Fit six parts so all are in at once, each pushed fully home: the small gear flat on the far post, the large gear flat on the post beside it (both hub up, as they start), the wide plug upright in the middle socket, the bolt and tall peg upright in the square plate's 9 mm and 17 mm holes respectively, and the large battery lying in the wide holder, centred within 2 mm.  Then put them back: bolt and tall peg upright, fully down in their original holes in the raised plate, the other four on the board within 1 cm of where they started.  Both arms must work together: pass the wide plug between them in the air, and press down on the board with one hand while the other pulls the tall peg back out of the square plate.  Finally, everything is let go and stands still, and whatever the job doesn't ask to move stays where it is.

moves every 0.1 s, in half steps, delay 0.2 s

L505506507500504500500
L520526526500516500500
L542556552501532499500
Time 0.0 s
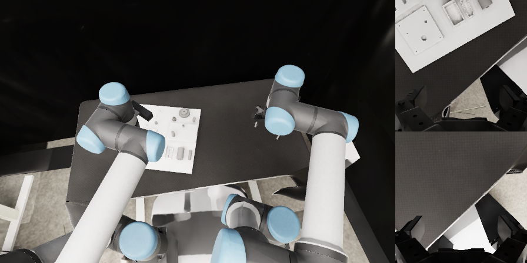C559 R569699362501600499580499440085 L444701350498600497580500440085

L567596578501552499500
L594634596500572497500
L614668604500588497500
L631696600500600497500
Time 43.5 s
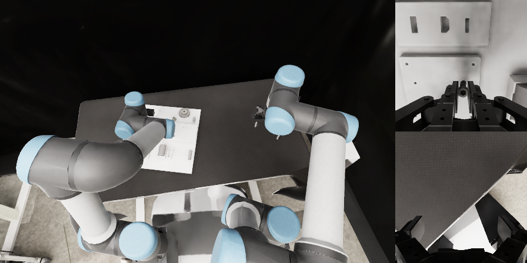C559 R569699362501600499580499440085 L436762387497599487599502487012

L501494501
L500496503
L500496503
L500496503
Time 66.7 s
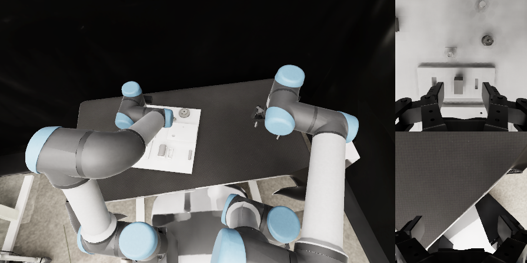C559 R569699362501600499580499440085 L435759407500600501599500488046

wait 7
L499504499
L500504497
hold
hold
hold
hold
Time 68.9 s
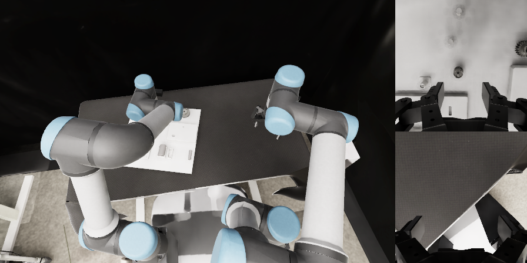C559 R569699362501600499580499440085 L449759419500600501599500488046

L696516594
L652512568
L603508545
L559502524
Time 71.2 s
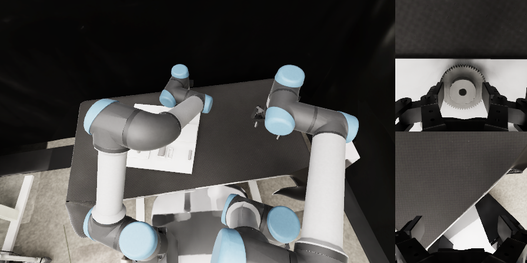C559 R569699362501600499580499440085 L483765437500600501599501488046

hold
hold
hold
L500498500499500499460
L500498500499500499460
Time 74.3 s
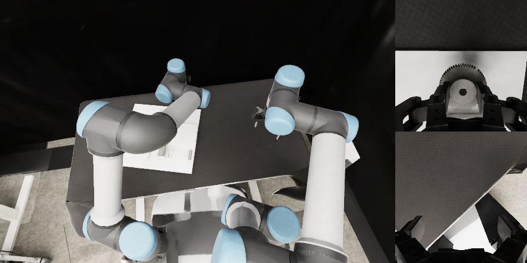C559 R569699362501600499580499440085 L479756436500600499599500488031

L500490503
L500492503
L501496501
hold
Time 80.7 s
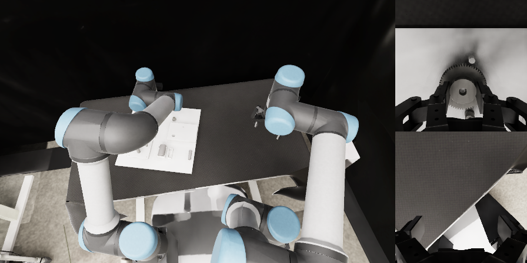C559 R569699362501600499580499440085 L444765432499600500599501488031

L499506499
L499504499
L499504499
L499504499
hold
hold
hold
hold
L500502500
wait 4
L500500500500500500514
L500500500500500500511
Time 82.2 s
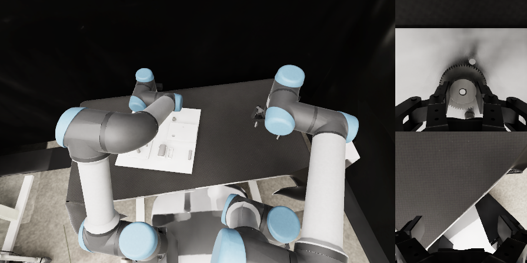C559 R569699362501600499580499440085 L444766433500600500599500488031

L500500500500500500511
L500500500500500500511
L500500500500500500505
hold
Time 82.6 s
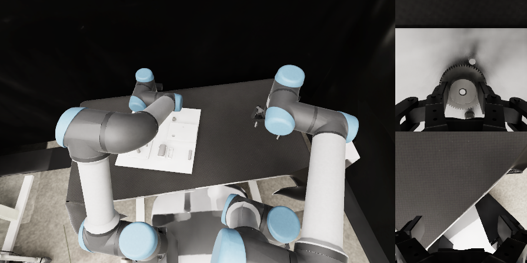C559 R569699362501600499580499440085 L444766433500600500599500487039

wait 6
L500496500
L500490500
L500480500
L500472500
L508464500
L517458499
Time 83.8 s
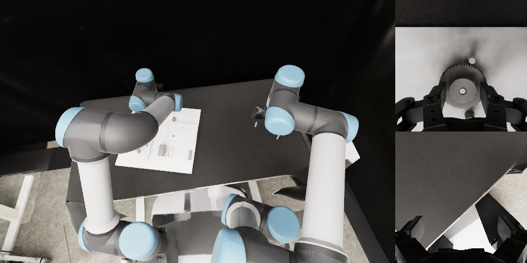C559 R569699362501600499580499440085 L444765432500600500599500487041

L516462501
L514466502
L511472502501500501487
L507476504501500501487
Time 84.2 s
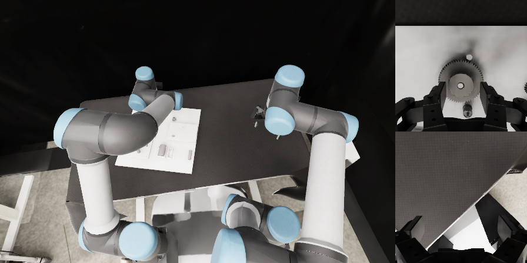C559 R569699362501600499580499440085 L445762432500600499599500488041

L507480504501500501487
L504482504
L503484506
L503486506
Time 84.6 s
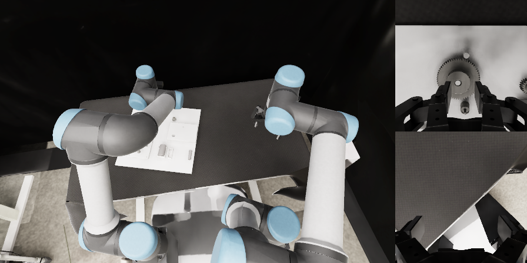C559 R569699362501600499580499440085 L445761431500600499599500488029

L503488506
L503488506
L502492504
L501494501
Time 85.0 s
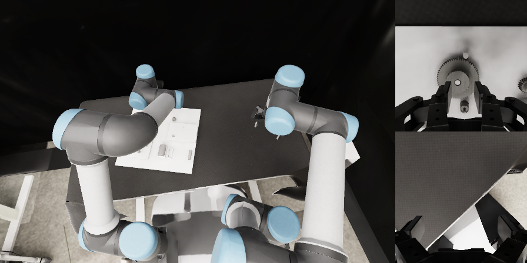C559 R569699362501600499580499440085 L446760432499600499599500488028

hold
hold
hold
L499504499
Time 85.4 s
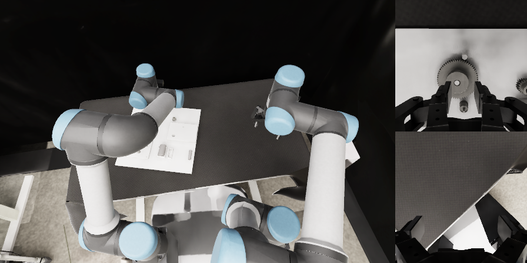C559 R569699362501600499580499440085 L446758432499600500599501488028

L499504499
L499504499
L499504499
L499504499
L499504499
L499504499
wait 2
L549508491
L639518472500500497500
L685522460
L665516464
L620508472
L573500482
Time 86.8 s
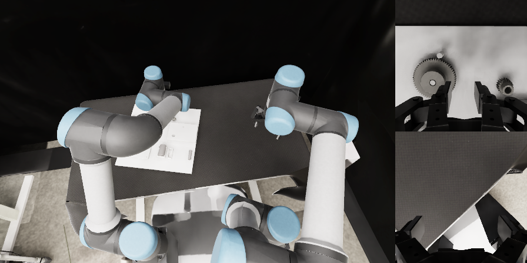C559 R569699362501600499580499440085 L457761430499600500599501488028

L538496491
L522494496
L513492498
L508492500
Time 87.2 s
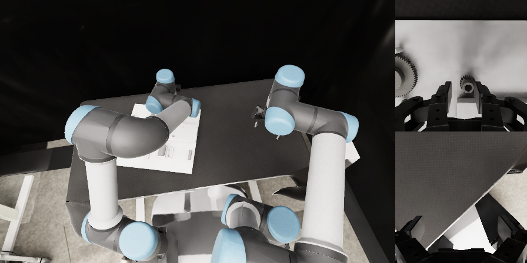C559 R569699362501600499580499440085 L468762427500600500599500488028

L504494501
L501496501
hold
hold
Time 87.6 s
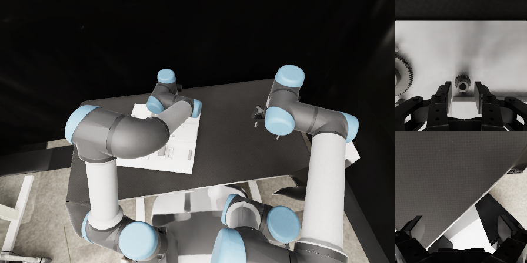C559 R569699362501600499580499440085 L469762427500600500599500488028

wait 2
L497508500
L499522501
L499530501
L497530500
L497526497
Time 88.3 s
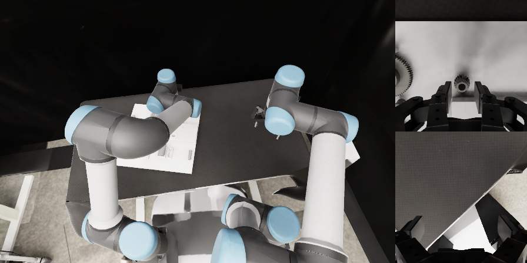C559 R569699362501600499580499440085 L470762427500600501599500488028

L497520497
L497514497
L497512497
L497510497
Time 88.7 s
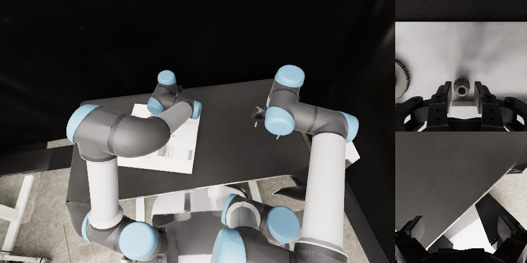C559 R569699362501600499580499440085 L470764427501600501599500487028

L497510497
L497506497
L497504497
hold
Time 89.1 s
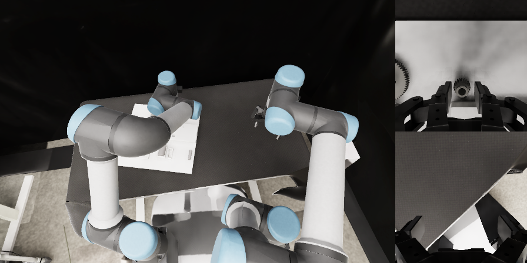C559 R569699362501600499580499440085 L470765427500600500599500487028

hold
hold
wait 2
L500498503500500500472
L500498503500500500472
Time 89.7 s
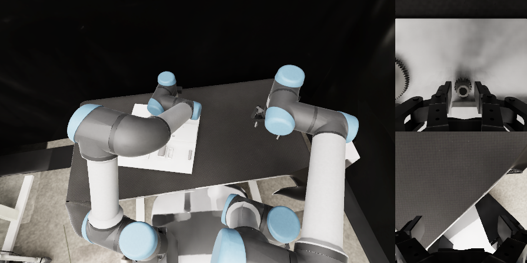C559 R569699362501600499580499440085 L469765427500600500599500488028

L501498501500500500472
hold
L501498501500500500485
L501498501500500500486
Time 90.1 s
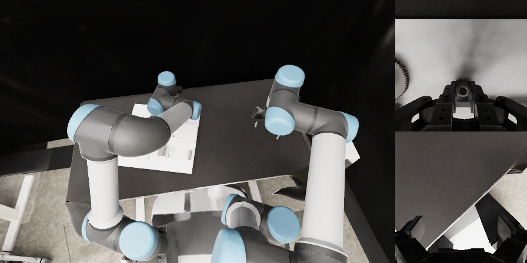C559 R569699362501600499580499440085 L469765427500600500599500488015

L501498501500500500486
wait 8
L500496500
L500492500
L497468500
L496446502
L497448503
L497456503
L497472503
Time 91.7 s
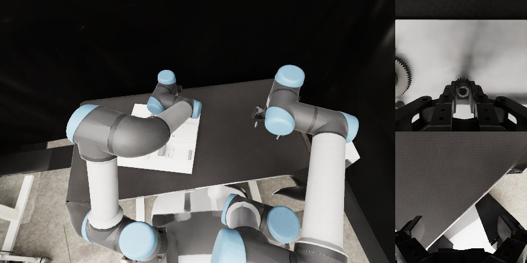C559 R569699362501600499580499440085 L469763427500600500599500488015

L497482500
L497488500
L497492500
L497494500
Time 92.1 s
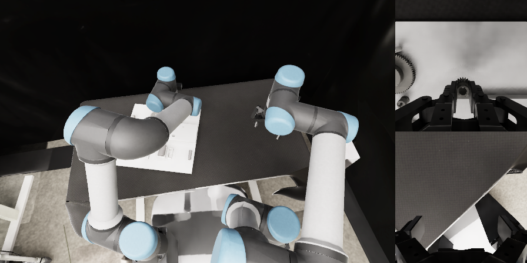C559 R569699362501600499580499440085 L469759427500600499599500488015

L499496501
hold
hold
hold
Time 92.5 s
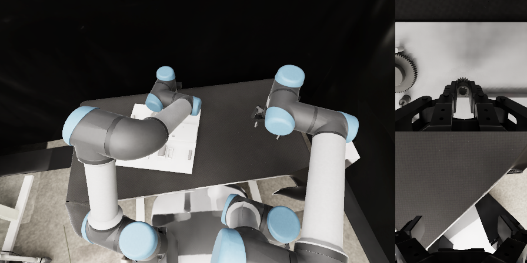C559 R569699362501600499580499440085 L469758427500600500599500488015

hold
L459504530508500497490
L375506581524500495490
L329508604531500496490
L347508591528500496490
L388508563518500498490
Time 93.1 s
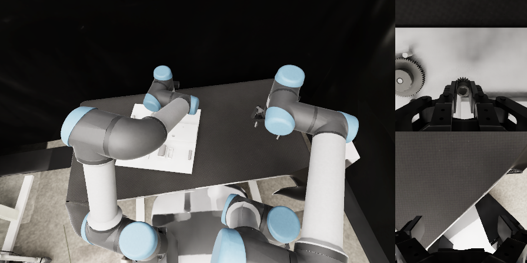C559 R569699362501600499580499440085 L464758431501600504599499488015

L435508536511500499490
L468508517
L486508506
L494508503
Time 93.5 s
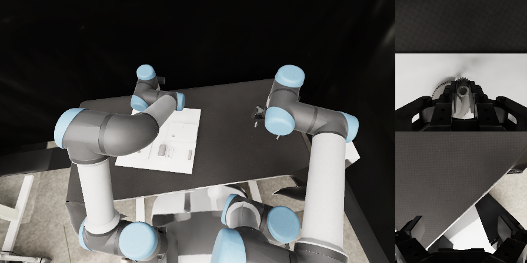C559 R569699362501600499580499440085 L449758440503599513599499487015

L497508500
L500506500
L501504499
hold
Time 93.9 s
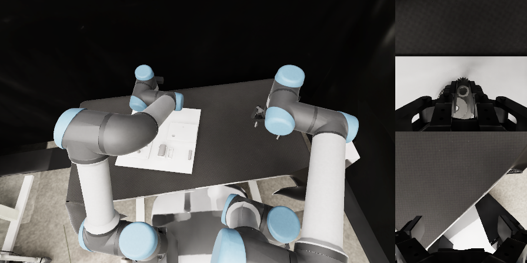C559 R569699362501600499580499440085 L447758441503599514599499487015

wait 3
L501504499
L503506497
L501508499
L501510499
L503510500
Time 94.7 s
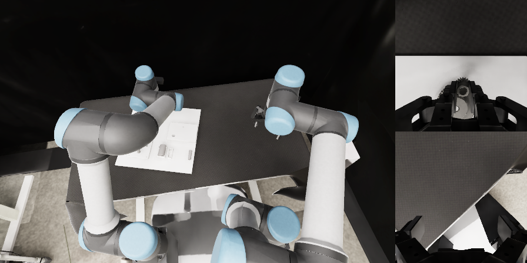C559 R569699362501600499580499440085 L447759440503599514599499488015

L503510500
L503510500
L501508501
L501506501497500500490
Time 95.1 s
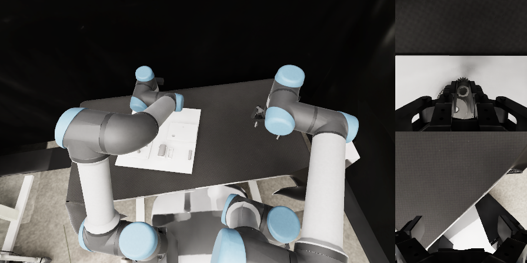C559 R569699362501600499580499440085 L447760440503599514599499488015

L503506503
L502504504492500500490
L502504504489500501490
L503504506485500502490
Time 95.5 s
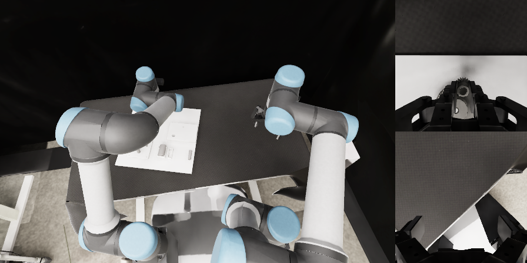C559 R569699362501600499580499440085 L447761440502599513599499488015

L503506506483500504490
L503508506482500502490
L502510504482500502490
L502508504487500502490
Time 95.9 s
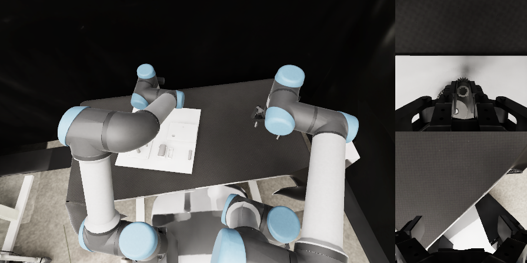C559 R569699362501600499580499440085 L447761441501600508599499488015

L500506503490498502490
L501504501494494500490
L501504501496484499490
L501504501497474500490
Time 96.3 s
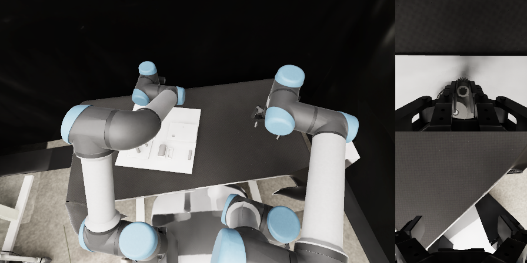C559 R569699362501600499580499440085 L447763441500600501599500488015

L501502501499466499490
L501502501499462499490
L501502501500460500490
L501502501500460500490
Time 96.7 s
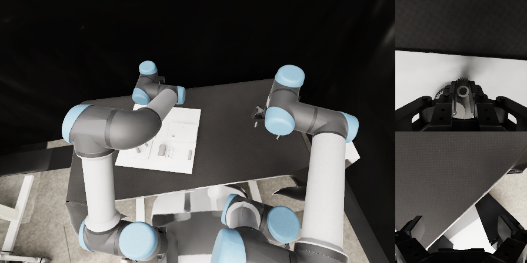C559 R569699362501600499580499440085 L447763441500600500600500497015

L501504501500466500490
L500504500500470500490
L500506500500478500490
L500508500500484500490
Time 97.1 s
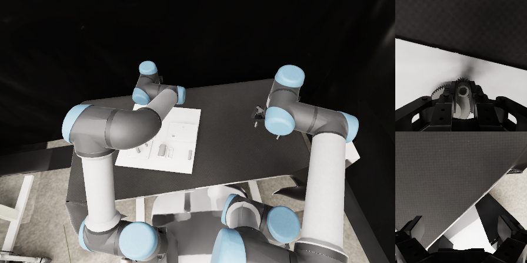C559 R569699362501600499580499440085 L447763441500600500599500513015

L500508500500488500490
L500508500500492500490
L500508500
L500508500
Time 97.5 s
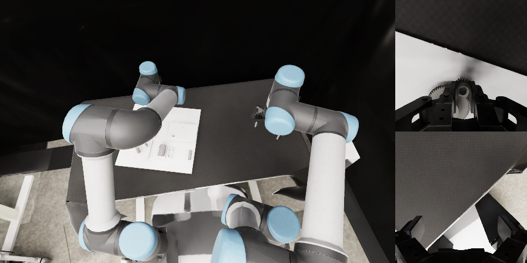C559 R569699362501600499580499440085 L447764441500600500598500521015

L500506500
L500506500
L500504500
L500506500
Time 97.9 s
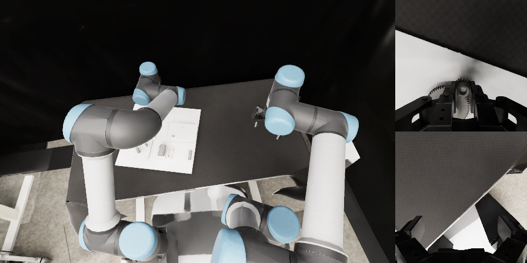C559 R569699362501600499580499440085 L447764441500600500597500523015

L500504500
hold
hold
hold
hold
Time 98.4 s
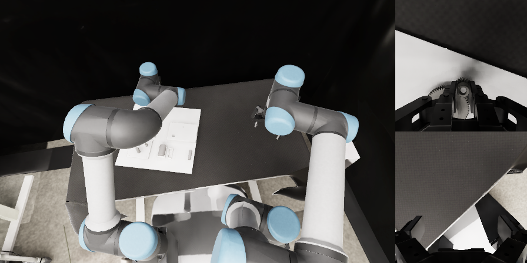C559 R569699362501600499580499440085 L447765441500600500597500523015

L500500500500500500514
L500500500500500500511
L500500500500500500511
L500500500500500500511
hold
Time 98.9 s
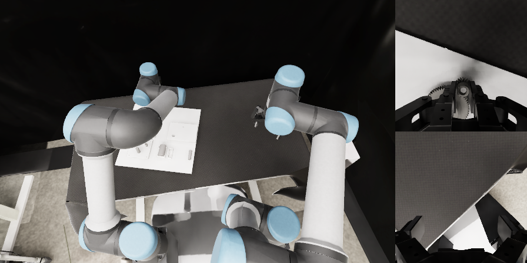C559 R569699362501600499580499440085 L447765441500600500597500523015

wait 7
L500496500
L500490500
L500486500
L500480500
L497466494
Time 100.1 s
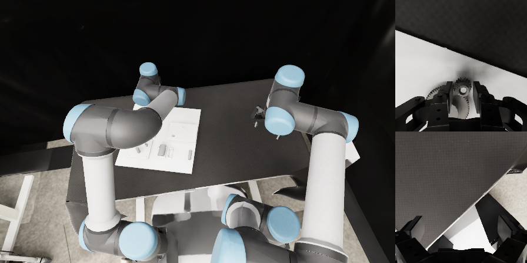C559 R569699362501600499580499440085 L447765441500600500597500523025

L494454489
L494458489
L494466492
L496476496
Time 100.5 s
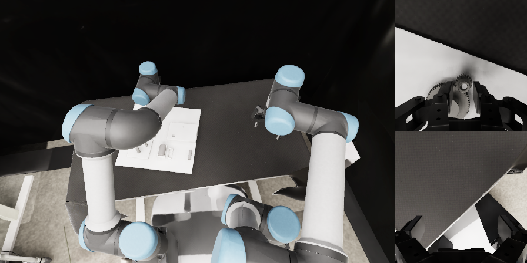C559 R569699362501600499580499440085 L447763440500600499597500523025

L497484497
L496488499
L497490500
L497490500
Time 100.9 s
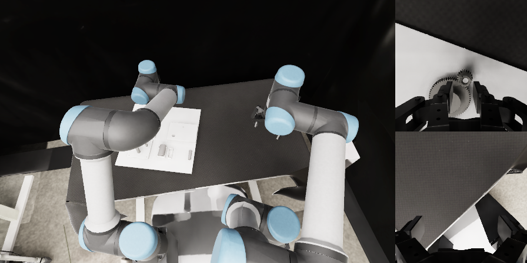C559 R569699362501600499580499440085 L447761439500600500597500523025

L497494500
L499496499
hold
hold
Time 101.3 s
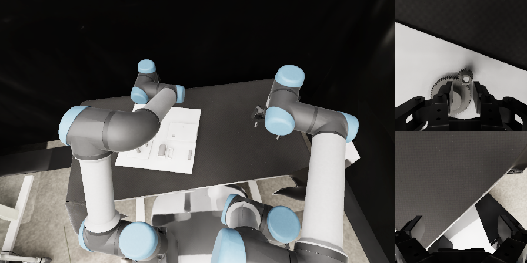C559 R569699362501600499580499440085 L447760439500600500597500523025

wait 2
L494502489500506500500
L478502459500516500500
L458502413500532500500
L437502367500546500500
L426504335500556500500
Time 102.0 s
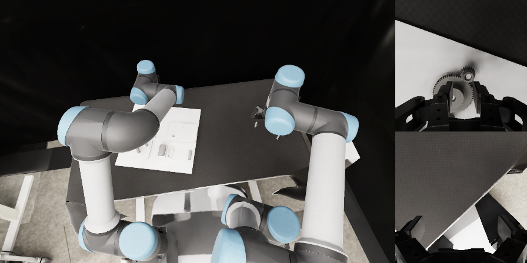C559 R569699362501600499580499440085 L446759437500600500598500520025

L427506328500558500500
L439506353501548499500
L458504397501534499500
L476504437501520499500
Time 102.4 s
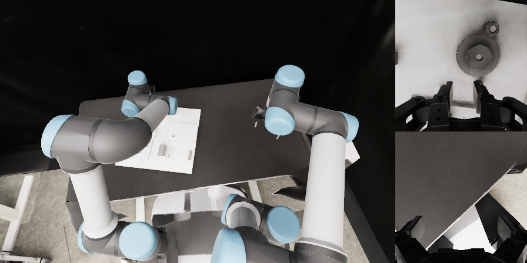C559 R569699362501600499580499440085 L438760420500600500600500499025

L489502468500510500500
L495500485
L500500494
hold
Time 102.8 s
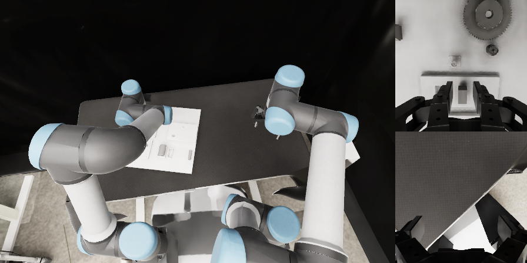C559 R569699362501600499580499440085 L433760410500600500599500488025

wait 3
L500510500
L500530500
L500540500
L500538500
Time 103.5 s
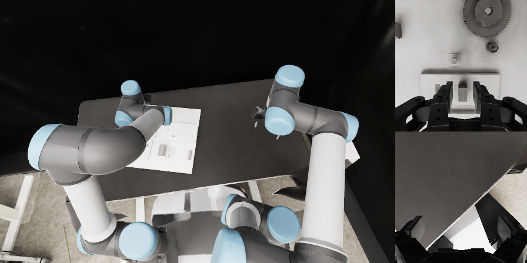C559 R569699362501600499580499440085 L433760410500600500599500488025

L500530500
L500520500
L500512500
L500508500
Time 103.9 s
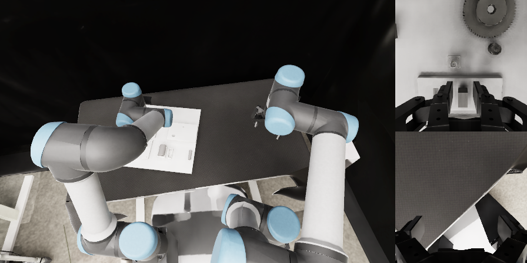C559 R569699362501600499580499440085 L433764410500600500599500488025

L500504500
hold
hold
hold
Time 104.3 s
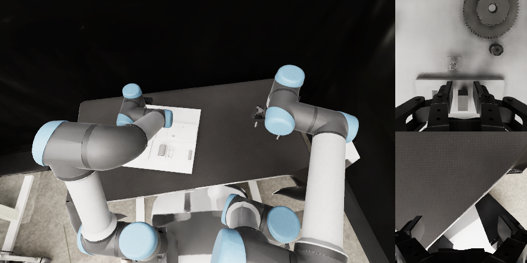C559 R569699362501600499580499440085 L433766410500600500599500488025

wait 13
L500500500500500500475
L500500500500500500475
L500500500500500500475
hold
